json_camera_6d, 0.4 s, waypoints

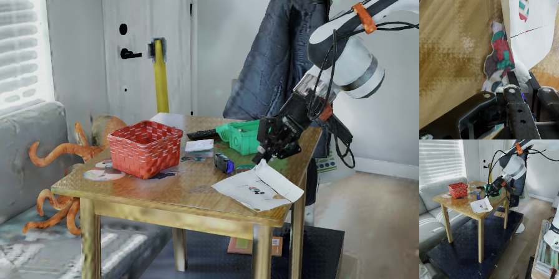R 113 48 1232, -63 78 -4, -66 -56 -50, 11. Camera 486, 0 -95 -33
{"arm": {"position": [0.113, 0.048, 1.232], "rotation": [0.416, 0.288, -0.863, -0.656, -0.562, -0.504], "gripper": 0.011}}

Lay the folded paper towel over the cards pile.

{"arm": {"position": [0.105, 0.051, 1.237], "rotation": [0.415, 0.292, -0.862, -0.646, -0.572, -0.505], "gripper": 0.000}}
